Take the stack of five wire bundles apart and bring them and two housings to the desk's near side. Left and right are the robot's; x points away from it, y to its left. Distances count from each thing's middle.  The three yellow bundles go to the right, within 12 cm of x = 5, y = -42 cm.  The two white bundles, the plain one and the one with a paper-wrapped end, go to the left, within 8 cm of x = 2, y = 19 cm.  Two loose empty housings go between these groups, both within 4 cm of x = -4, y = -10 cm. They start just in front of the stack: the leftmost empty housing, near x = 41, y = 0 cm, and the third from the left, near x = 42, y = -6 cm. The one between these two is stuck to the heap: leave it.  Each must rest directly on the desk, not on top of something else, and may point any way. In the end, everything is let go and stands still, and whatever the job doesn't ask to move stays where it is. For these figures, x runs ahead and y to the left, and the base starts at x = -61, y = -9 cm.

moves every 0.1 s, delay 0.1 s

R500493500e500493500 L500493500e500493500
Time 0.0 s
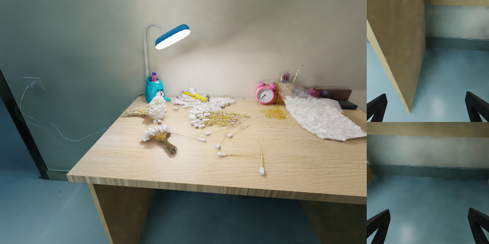C529 R575658326501534594600501499089e566648167 L449663325499538592600500501089e457648167 E500529

R498486500e500486500 L500486500e500486500
R498479500e500481500 L501479500e500481500
R498476501e500479500 L501476500e500479500
R498476501e500478500 L501476500e500478500
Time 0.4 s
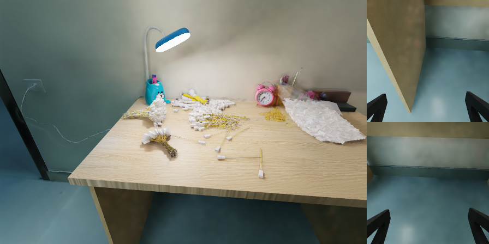C529 R577657326501535594600501499089e568647167 L450662325498539592600500502089e459647166 E500529

R498476500e500477500 L501475500e500477500
R498476500e500477500 L501475500e500477500
R498476500e500477500 L501475500e500477500
R498476500e500477500 L501476500e500477500
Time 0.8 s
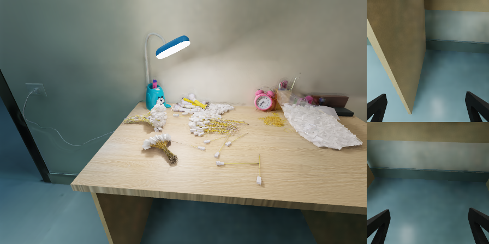C530 R578657328501535594600501499089e570648168 L452662327499539592600500502089e460647168 E500529

R498476500e500477500 L501476500e500477500
R498476500e500477500 L501476500e499477500
R499477500e500478500 L501476500e500477500
R500477501e500478501 L500476500e500477500
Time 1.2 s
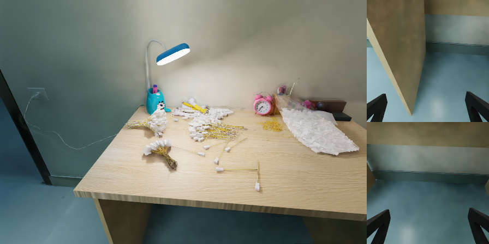C529 R580654330501534594600501499089e571645171 L454659329499538592600500501089e462644170 E500529

R500477501e500478501 L500476500e500477500
R499478500e500477500 L501477500e500477500
R499478500e500477500 L501477500e500477500
R500478500e500477500 L501477500e500477500
